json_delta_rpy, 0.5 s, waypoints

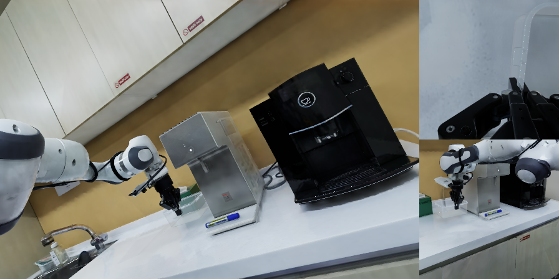R 735 235 91, 8 2 -100, 100 -3 8, 5. Camera 35 -305 273, 93 36 3, 34 -83 -45

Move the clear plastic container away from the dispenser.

{"arm": {"position": {"x": 5.9, "y": 6.7, "z": -32.9}, "rotation": {"roll": -1.1, "pitch": 1.9, "yaw": 1.8}, "grip": 0.00}}
